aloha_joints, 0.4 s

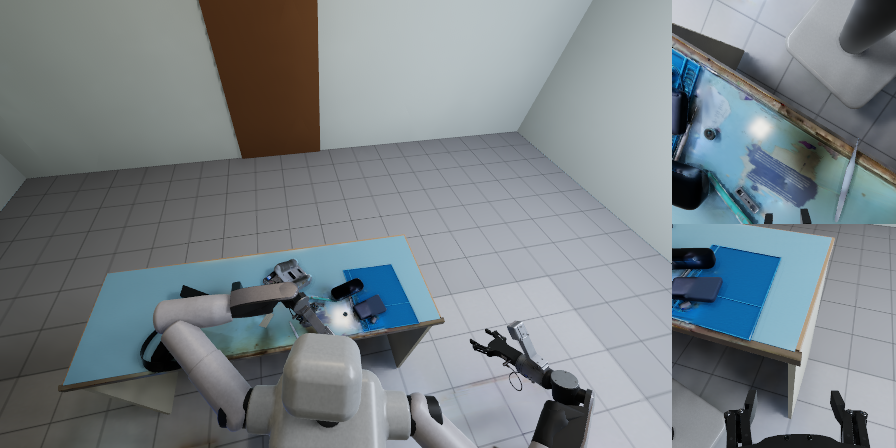R joints -75 48 83 -95 47 19 73, 257 -529 162, 69 42 -59, 50 -87 -3, 70. L joints -108 50 104 -127 -13 29 -71, 325 85 113, 17 -14 -97, -68 70 -22, 26. Camera -94 2 1147, 65 0 -76, 3 -100 3
[-1.888, 0.864, 1.807, -2.215, -0.220, 0.510, -1.234, 0.37, -1.312, 0.843, 1.451, -1.665, 0.825, 0.329, 1.274, 1.00]

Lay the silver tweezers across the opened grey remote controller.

[-1.864, 0.886, 2.012, -2.184, -0.111, 0.242, -1.273, 0.35, -1.312, 0.843, 1.451, -1.665, 0.825, 0.329, 1.274, 1.00]
